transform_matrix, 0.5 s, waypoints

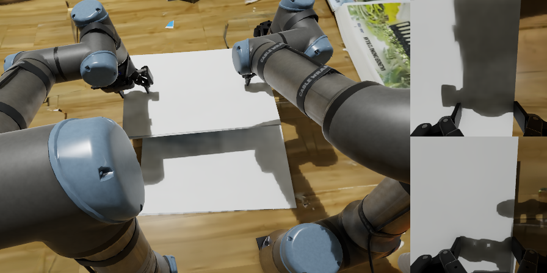R 527 -311 118, 1 12 -99, -9 -99 -12, 80. L 566 93 120, -2 -13 -99, 8 99 -13, 80. Camera 0 -7 852, 45 -11 -89, -21 -98 1
right matrix: 0.996 -0.092 0.007 0.527 -0.092 -0.988 0.124 -0.311 -0.005 -0.124 -0.992 0.118; gripper: 0.080
left matrix: -0.996 0.083 -0.017 0.566 0.084 0.988 -0.129 0.093 0.006 -0.130 -0.992 0.120; gripper: 0.080

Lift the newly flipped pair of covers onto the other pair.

right matrix: 0.995 -0.102 0.013 0.490 -0.103 -0.986 0.128 -0.310 0.000 -0.129 -0.992 0.106
left matrix: -0.995 0.094 -0.017 0.532 0.096 0.987 -0.129 0.090 0.004 -0.130 -0.991 0.106
